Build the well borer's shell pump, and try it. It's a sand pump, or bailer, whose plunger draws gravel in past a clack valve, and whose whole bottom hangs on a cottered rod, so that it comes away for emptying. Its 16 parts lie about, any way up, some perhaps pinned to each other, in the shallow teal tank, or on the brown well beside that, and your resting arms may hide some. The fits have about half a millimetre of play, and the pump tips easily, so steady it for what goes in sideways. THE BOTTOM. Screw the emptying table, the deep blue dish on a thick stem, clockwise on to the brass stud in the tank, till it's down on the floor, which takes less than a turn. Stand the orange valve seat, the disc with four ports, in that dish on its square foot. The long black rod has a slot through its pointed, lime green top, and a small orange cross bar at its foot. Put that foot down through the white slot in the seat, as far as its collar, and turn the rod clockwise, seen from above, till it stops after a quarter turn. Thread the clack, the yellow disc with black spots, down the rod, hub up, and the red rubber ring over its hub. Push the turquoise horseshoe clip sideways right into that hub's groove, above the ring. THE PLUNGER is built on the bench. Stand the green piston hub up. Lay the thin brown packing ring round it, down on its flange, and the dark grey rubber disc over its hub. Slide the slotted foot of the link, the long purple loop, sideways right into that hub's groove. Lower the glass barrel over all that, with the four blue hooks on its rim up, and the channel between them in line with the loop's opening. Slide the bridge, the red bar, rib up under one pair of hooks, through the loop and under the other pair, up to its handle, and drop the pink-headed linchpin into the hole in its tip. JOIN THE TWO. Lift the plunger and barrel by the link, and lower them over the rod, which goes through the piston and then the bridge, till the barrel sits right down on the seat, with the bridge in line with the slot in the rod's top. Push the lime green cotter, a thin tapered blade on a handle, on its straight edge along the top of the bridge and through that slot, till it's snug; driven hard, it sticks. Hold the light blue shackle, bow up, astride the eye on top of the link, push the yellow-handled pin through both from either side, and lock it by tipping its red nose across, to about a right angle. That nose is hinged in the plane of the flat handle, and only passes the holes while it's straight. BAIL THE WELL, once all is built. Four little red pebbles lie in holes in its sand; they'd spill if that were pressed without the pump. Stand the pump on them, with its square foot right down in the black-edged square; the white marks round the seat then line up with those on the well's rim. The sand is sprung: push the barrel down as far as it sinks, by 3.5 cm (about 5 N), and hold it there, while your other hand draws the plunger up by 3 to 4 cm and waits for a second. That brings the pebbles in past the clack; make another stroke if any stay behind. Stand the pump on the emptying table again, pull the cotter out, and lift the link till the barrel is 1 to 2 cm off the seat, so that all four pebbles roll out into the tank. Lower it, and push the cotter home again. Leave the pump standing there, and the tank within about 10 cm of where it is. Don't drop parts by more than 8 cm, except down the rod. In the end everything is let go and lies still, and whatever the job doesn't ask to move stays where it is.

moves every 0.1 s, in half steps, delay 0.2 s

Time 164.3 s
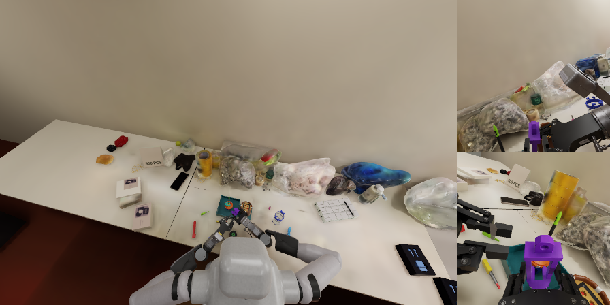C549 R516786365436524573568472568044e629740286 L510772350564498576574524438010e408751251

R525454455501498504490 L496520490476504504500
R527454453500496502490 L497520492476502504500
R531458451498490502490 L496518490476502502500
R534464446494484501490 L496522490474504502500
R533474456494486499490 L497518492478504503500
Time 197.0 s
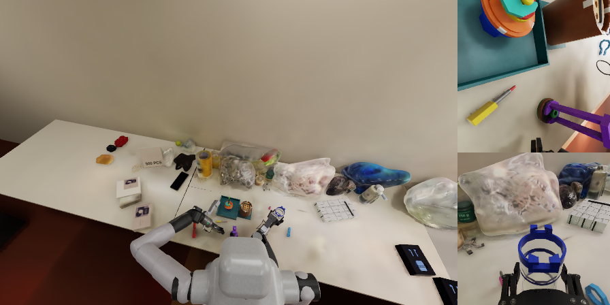C549 R590791366566524571573501432062e575775245 L497810336561576481570436469000e404727297

R452438540510462498490
R452438540508462497490
R452436540508464497490
R450432542510464498490
R450432542510462498490
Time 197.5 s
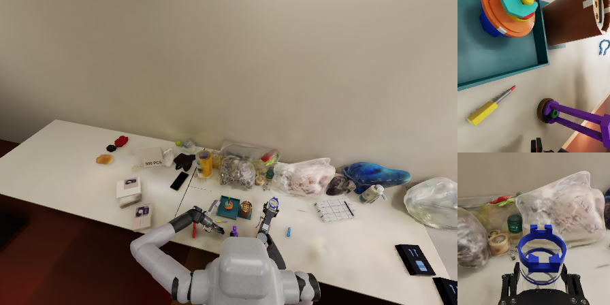C549 R577776377538518591592503461062e587773245 L497810336561576481570436469000e404727297

R455438536510462498490
R458442529510464498490
R456454519508462497490
R458462513505462495490
R460470504505464495490
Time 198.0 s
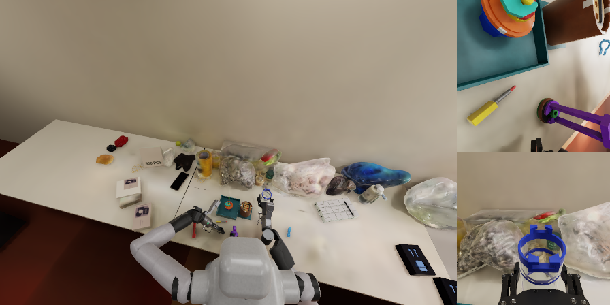C549 R562763384503511599600504496062e599770249 L497810336561576481570436469000e404727297

R459476498505464495490
R458484493503462495490
R460488488501462496490
R461488486503464495490
R460488488503464495490e532478513
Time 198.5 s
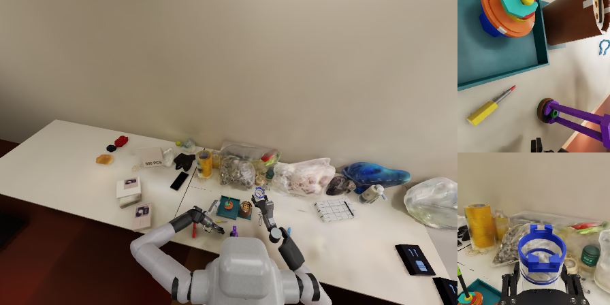C549 R550760383469510595595501531062e612763252 L497810336561576481570436469000e404727297

R459494486501464494490
R463492486503464495490
R462492478501462496490
R463498473499464494490
R464498465499464494490
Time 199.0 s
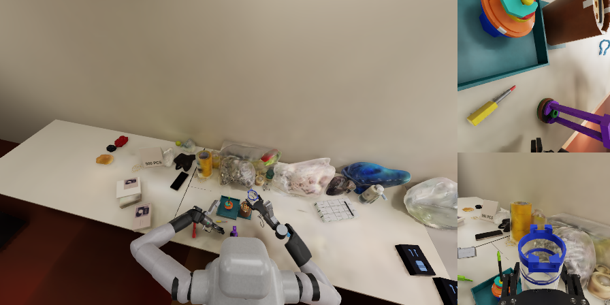C549 R538759377439511578578497562062e620757256 L497810336561576481570436469000e404727297

R463502457499462496490
R464506451497462494490
R465508445495464495490
R481502469498480498490
R480502467500480498490
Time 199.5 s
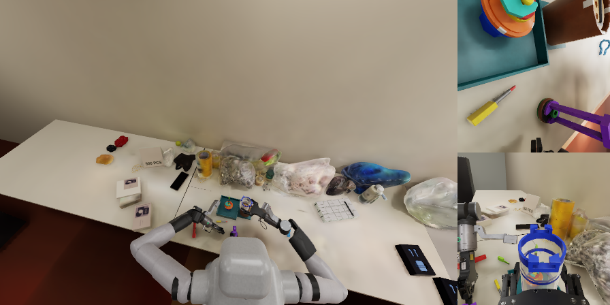C549 R527761364416516552552495585062e626752261 L497810336561576481570436469000e404727297

R471508448497470496490
R480504463497478496490
R480504465497478496490
R469506448495470497490
R478504465496478499490
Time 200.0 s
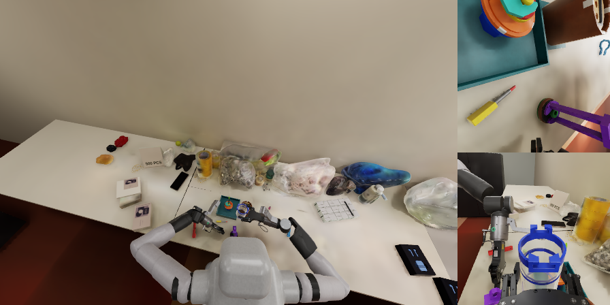C549 R522763353408520534533496594062e628750264 L497810336561576481570436469000e404727297

R481502469497480496490
R477504459497476496490
R475502459498476498490
R479502471498482498490
R484502476498486498490
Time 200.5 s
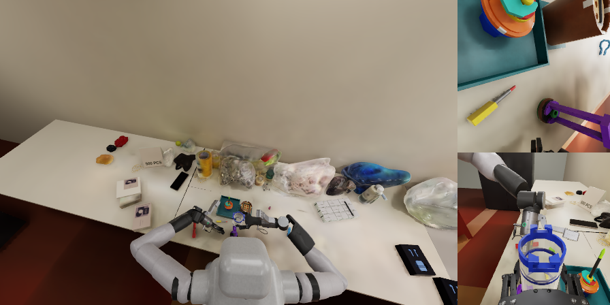C549 R516765342404525512512498599062e627750269 L497810336561576481570436469000e404727297

R487500480498488500490
R489500484498490500490e487512508
R491498491500492500490
R496500499
R498508502
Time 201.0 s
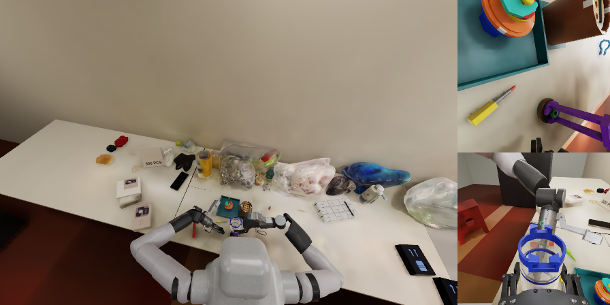C549 R513767336404527501501500600062e626751271 L497810336561576481570436469000e404727297

R498512500
R498512498
R498508498
hold
hold
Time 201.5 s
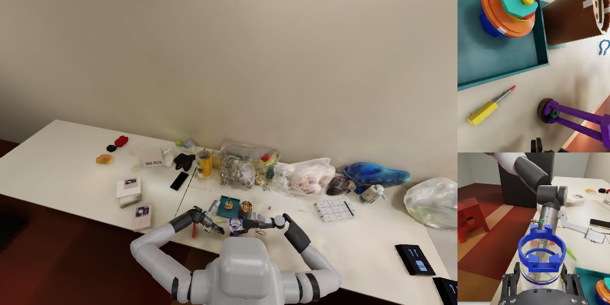C549 R513770337404527501501499600062e625752272 L497810336561576481570436469000e404727297

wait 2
R500512500
R500524500
R500536500
R500538500
R500544500
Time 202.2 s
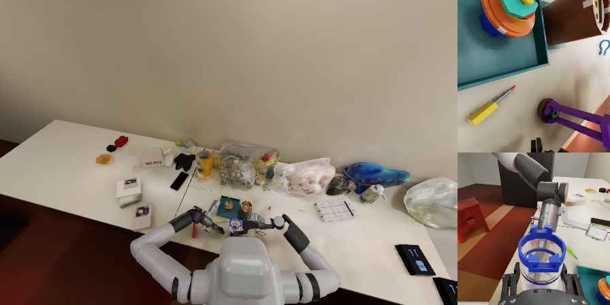C549 R512774337403526501501499600062e624753271 L497810336561576481570436469000e404727297

R500548498
R498556498
R498562500
R500560500
R500552500
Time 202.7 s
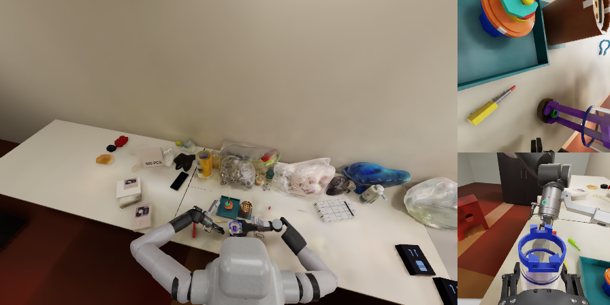C549 R512787337403526501501499600062e621756270 L497810336561576481570436469000e404727297

R500540498
R500532498
R500526500
R498522500
R498518500
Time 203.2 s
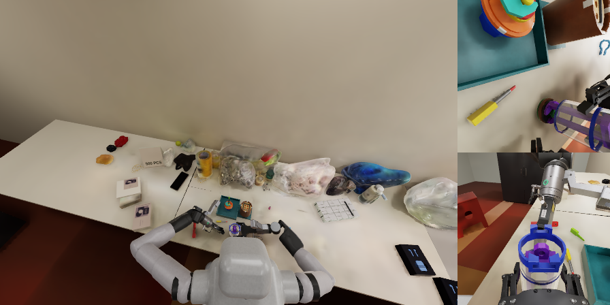C549 R513797337403526501501499600062e618759270 L497810336561576481570436469000e404727297

R500514500
R500512502
R498512500
R498514500
R500510502
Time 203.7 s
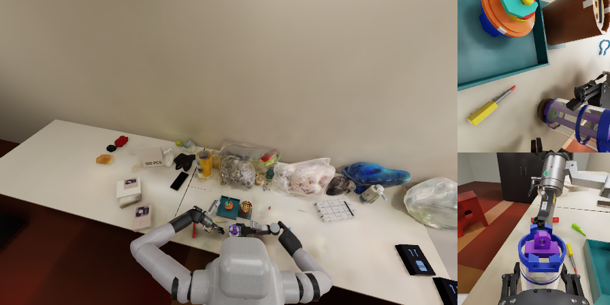C549 R513801337403526501501500600062e616760270 L497810336561576481570436469000e404727297

R500504502
hold
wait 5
R500504500
R500510500
R500510500
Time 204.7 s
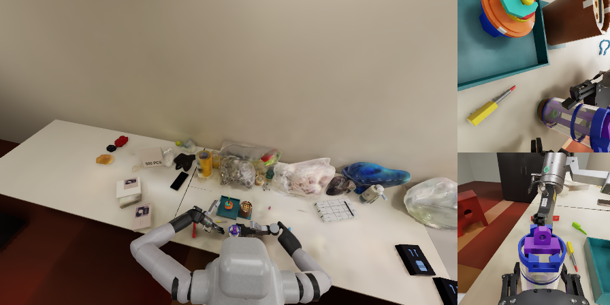C549 R512802337403526501501499600062e616761271 L497810336561576481570436469000e404727297

R500508500
R500508500
R502510500
R502510500
R500510500
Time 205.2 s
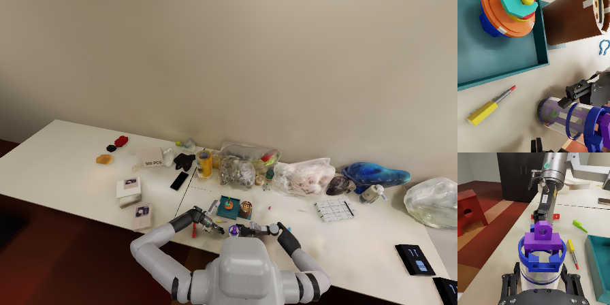C549 R513804337403526501501499600062e615761271 L497810336561576481570436469000e404727297

R500506500
hold
hold
hold
R500504500
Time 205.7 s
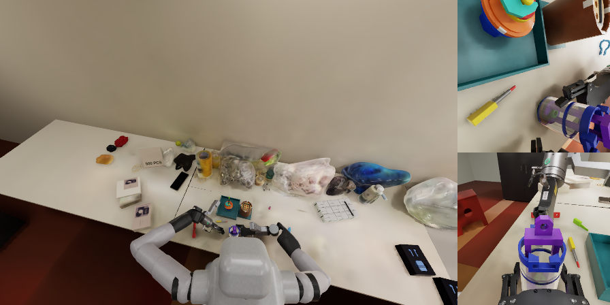C549 R513806337403526501501500600062e614761271 L497810336561576481570436469000e404727297

R500508500
R500510500
R500508500
R500504500
hold
hold
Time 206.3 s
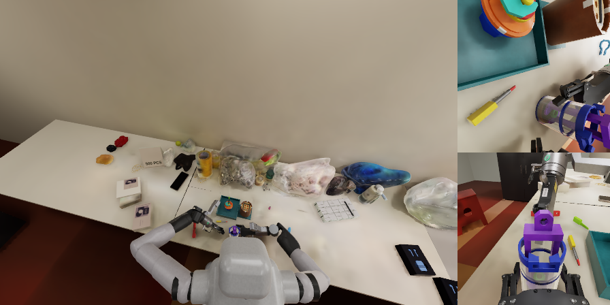C549 R513807337403526501501500600062e614762271 L497810336561576481570436469000e403726296

hold
L489500498507496503530
L479502495513490504530
L464502488519484507523
L453502483524480510506
L450500478526480512500
L451502475526478510500
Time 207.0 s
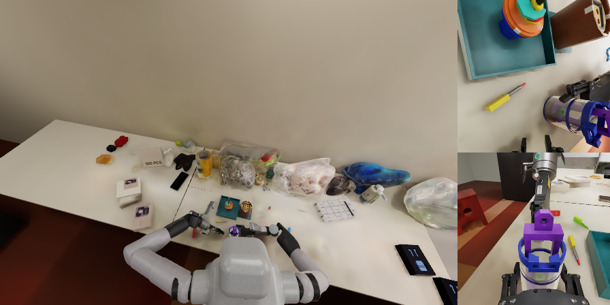C549 R513807337403526501501500600062e614762271 L490810336558581499577445468030e398722287

L451502473526478510500
L449504474526478510500
L451504473524478510500
L451506471524478510500
L453504473524478510500
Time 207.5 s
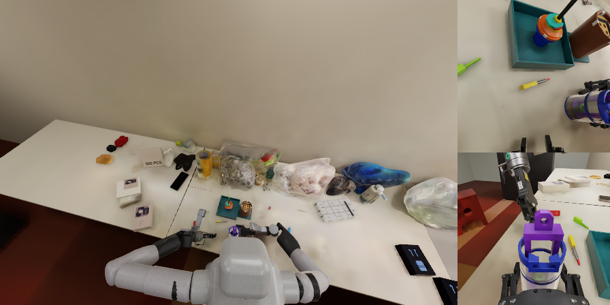C549 R513807337403526501501500600062e614762271 L477810334546582533588461473030e392714272

L451506471524478510500
L451506473524478510500
L451508471524478510500
L453508473524478508500
L453510471522478509500
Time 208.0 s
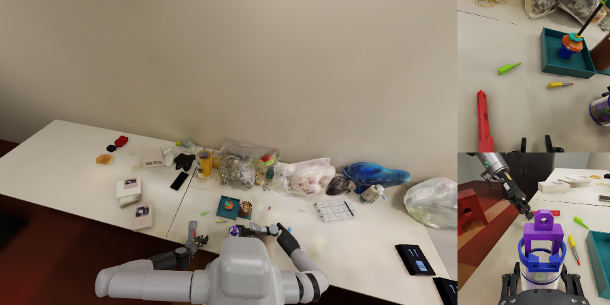C549 R513807337403526501501500600062e614762271 L463810331528573563596477483030e390710265

L455510475520480509500
L466510477517484507500
L472510480513488506500
L486510486507494503500
L488506490507494503500
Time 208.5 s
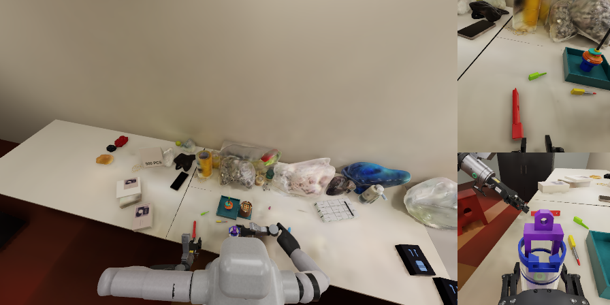C549 R513807337403526501501500600062e614762271 L452810327511560579599486496030e391714265

L485502492509492503500
L486506490507492503500
L487506492507494503500
L489504494507494503500
L487504492507494503500
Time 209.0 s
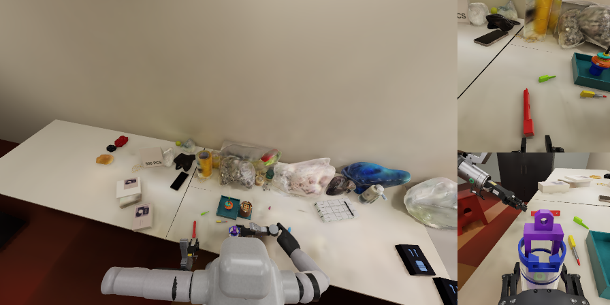C549 R513807337403526501501500600062e614762271 L448810326505554584599489501030e392718266

L493504493504496501500
L495506495
L500504498
L502502498
hold
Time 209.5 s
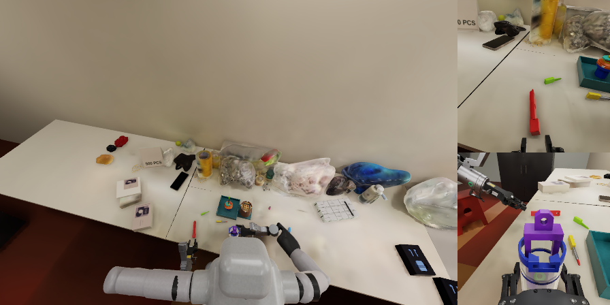C549 R513807337403526501501500600062e614762271 L446810325501551586599491504030e392721267

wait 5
L500508512
L500514522502500498500
L498518541503500495500
L498522549
L499516543
L501510530
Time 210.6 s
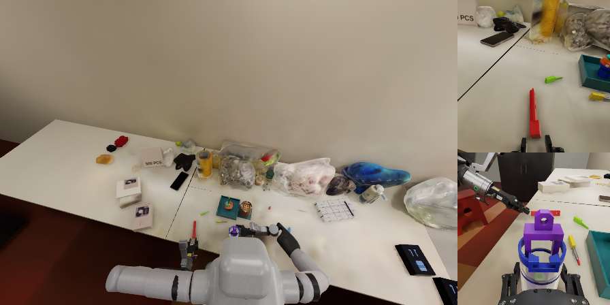C549 R513807337403526501501500600062e614762271 L446815331502551586599488505030e393723268

L501506516502500500479
L499500508502500500479
L499498504500500500487
L499498504500500500492
L498498502500500500492
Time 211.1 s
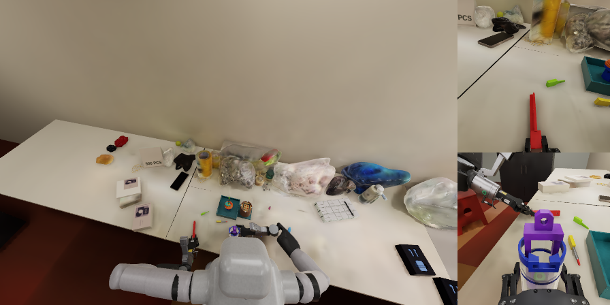C549 R513807337403526501501500600062e614762271 L446817334502551586599488504018e394725270

L498498502500500500492
L498484502
L500468502
L500446502
L500432502
L500454502
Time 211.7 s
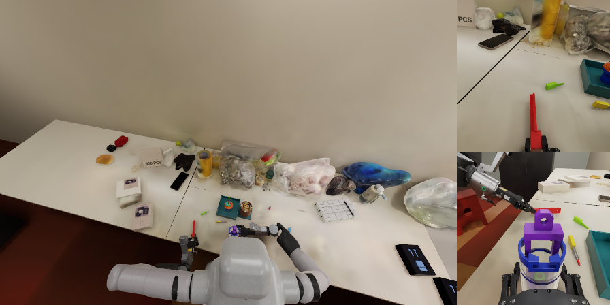C549 R513807337403526501501500600062e614762271 L446811334502551586599488504018e393722268

L498484502
hold
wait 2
L504496501505504505490
L506494501510508511490
L512498498515514516490
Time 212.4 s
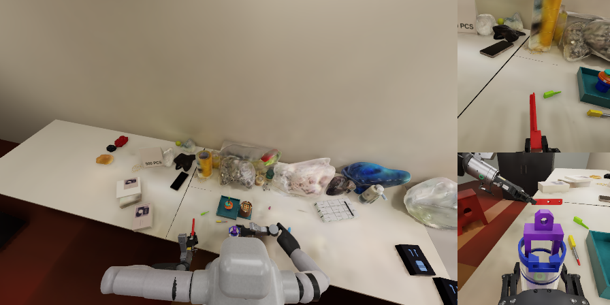C549 R513807337403526501501500600062e614762271 L446804335503549587599489503018e391717267

L516498497518518521490
L515498495518520523490
L515496495520520523490
L514498498520518523490
L516498497520520523490
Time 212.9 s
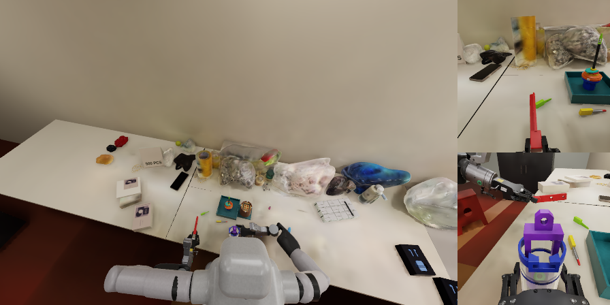C549 R513807337403526501501500600062e614762271 L450801336510533594599509487018e393721268

L516496497520520523490
L514498498520518523490
L516498499520520523490
L516498499520520523490e502512488
L514496500520520523490e502512486
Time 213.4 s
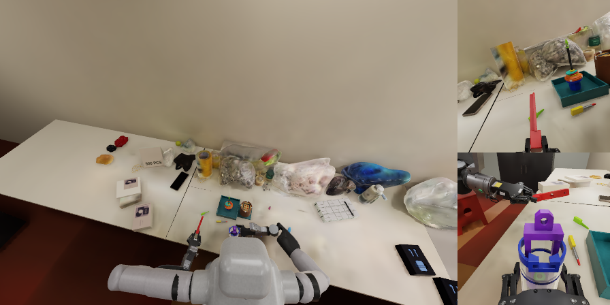C549 R513807337403526501501500600062e614762271 L455799336522517596590533473018e394725268

L514498498520518523490
L514498500520518525490
L514498502522520523490
L515496504522520523490
L515496504522518525490
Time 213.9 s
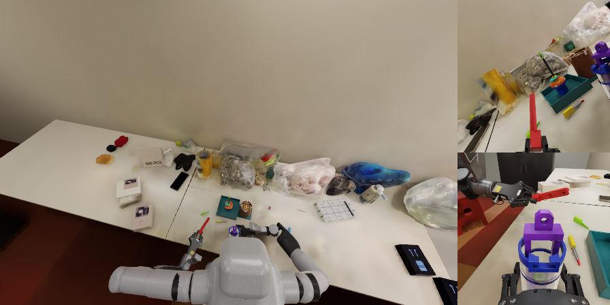C549 R513807337403526501501500600062e614762271 L460797336538505592575557466018e394728267

L515494504522520523490e500506490
L515494504522520523490e500504490
L511498502522518523490
L512498502522518523490
L515496504522518525490
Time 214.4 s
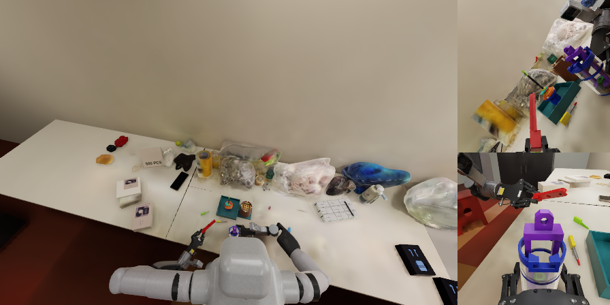C549 R513807337403526501501500600062e614762271 L465795336554497584554578468018e395728267

L515496504522520525490
L513496504522520523490
L511498506522518523490
L513498506522520523490
L515498506522520525490e499498496
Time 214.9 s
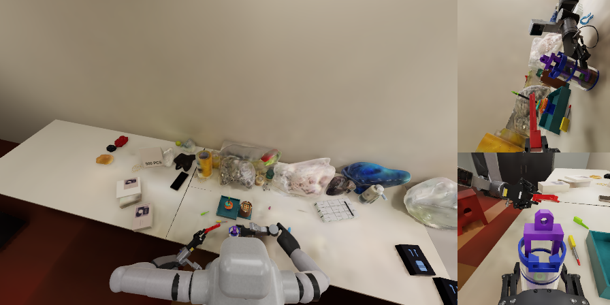C549 R513807337403526501501500600062e614762271 L469794336570494571531592477018e395728269

L513496506522518525490e499498496
L511498504522518523490
L513498504522520523490
L513496508524518522490
L511496506514510514490
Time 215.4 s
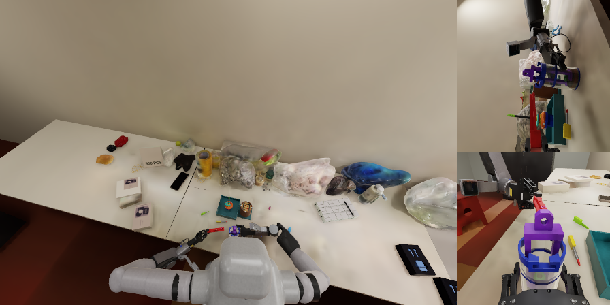C549 R513807337403526501501500600062e614762271 L474794336583498555507600493018e394727269

L511498504505504505490
L514498500
L516498501
L518498501502502502490
L514498500
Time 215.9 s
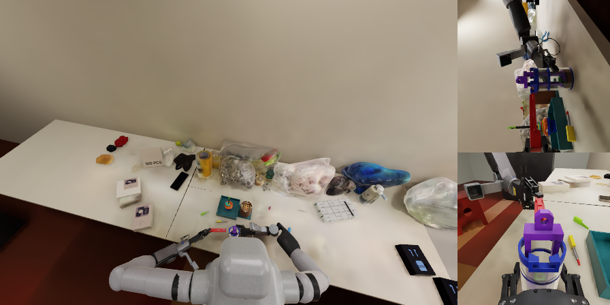C549 R513807337403526501501500600062e614762271 L477793337586500551500600500018e394727270

L508498499
L504500499
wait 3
L506500499
L512500496502498500490
L512498496
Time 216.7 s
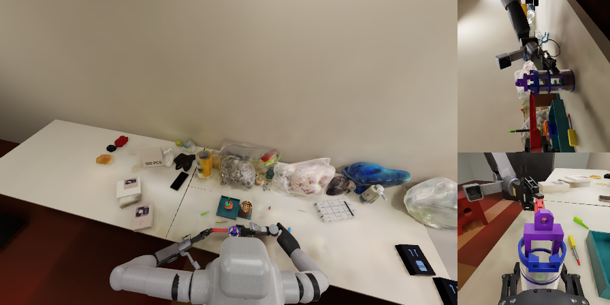C549 R513807337403526501501500600062e614762271 L479793337586501550499600501018e395727271

L510500496
L508502499
L510500498
L510500498
L510500498
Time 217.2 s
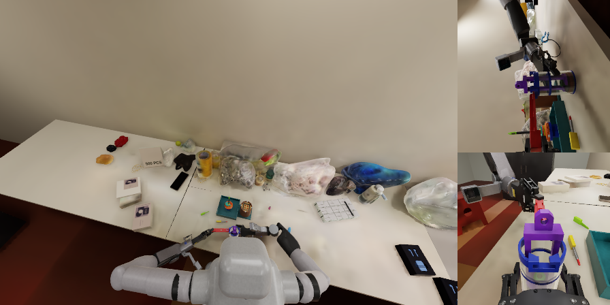C549 R513807337403526501501500600062e614762271 L481793337586500551499600502018e395728271

L508500499
L510500498
L506500499
L506500499
hold
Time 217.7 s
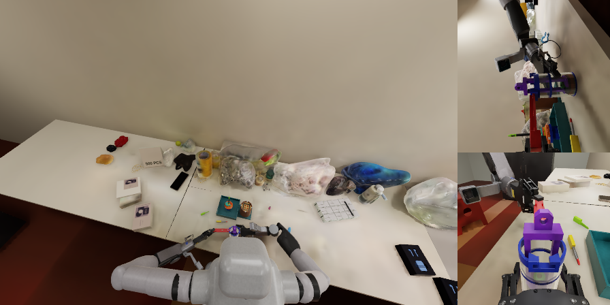C549 R513807337403526501501500600062e614762271 L483793337586500551499600502018e395728271

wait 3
L512500498
L526500498
L532500499
L532500499
L532500499
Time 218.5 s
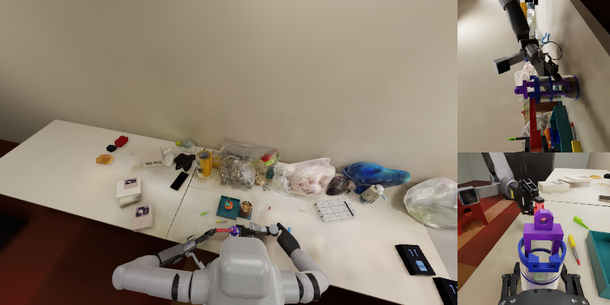C549 R513807337403526501501499600062e614762271 L487793337586500551499600502018e396730271

L532500497
L528500498
L526500498
L522500498
L518500499
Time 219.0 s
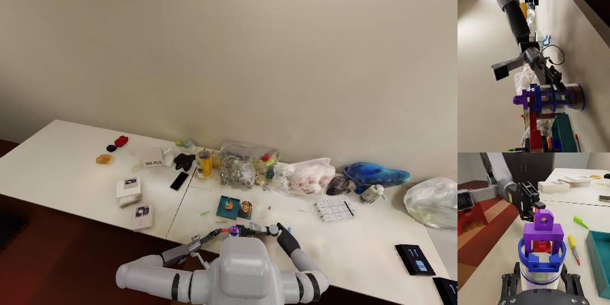C549 R513807337403526501501499600062e614762271 L494793337586500551499600502018e397732273

L518500499
L518500499
L520500499
L522500497
L516500497
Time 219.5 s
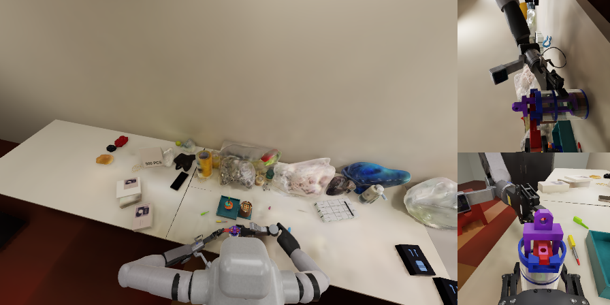C549 R513807337403526501501500600062e614762271 L499793337586500551499600502018e398734273

L514500498
L516500497
L510500498
L508500499
L510500498
